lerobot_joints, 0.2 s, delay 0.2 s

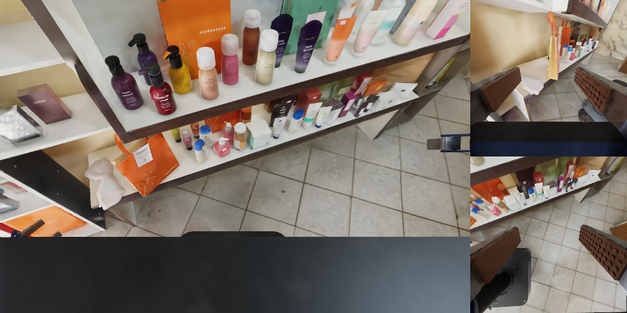R joints 39 -71 -160 94 93 21, 284 -443 553, 55 -3 -84, -1 -100 3, 75. L joints -74 -45 65 109 -93 4, 205 566 213, 85 -46 -26, -46 -88 8, 75. Torso joints 11. Base. Camera 21 -1 925, 53 -1 -85, 0 -100 1
{"right_j1.pos": 39.3, "right_j2.pos": -71.4, "right_j3.pos": -160.5, "right_j4.pos": 94.3, "right_j5.pos": 93.4, "right_j6.pos": 20.8, "right_grip.pos": 100, "left_j1.pos": -74.3, "left_j2.pos": -44.7, "left_j3.pos": 65.1, "left_j4.pos": 109.2, "left_j5.pos": -92.8, "left_j6.pos": 3.7, "left_grip.pos": 100, "t1.pos": 10.6, "forward.pos": 0.0, "left.pos": 0.0, "turn_left.pos": 0.0}

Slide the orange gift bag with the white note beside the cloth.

{"right_j1.pos": 39.4, "right_j2.pos": -71.4, "right_j3.pos": -160.5, "right_j4.pos": 94.3, "right_j5.pos": 93.4, "right_j6.pos": 20.8, "right_grip.pos": 100, "left_j1.pos": -74.3, "left_j2.pos": -44.7, "left_j3.pos": 65.1, "left_j4.pos": 109.2, "left_j5.pos": -92.8, "left_j6.pos": 3.7, "left_grip.pos": 100, "t1.pos": 10.6, "forward.pos": 15.8, "left.pos": -11.3, "turn_left.pos": -1.5}
